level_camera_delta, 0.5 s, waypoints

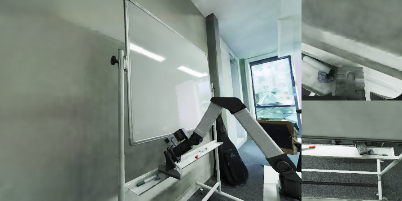R 103 330 764, -71 59 39, 43 -7 90, 74. Camera 392, 0 -10 100, 100 3 0

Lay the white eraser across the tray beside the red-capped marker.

R499505498498502500501
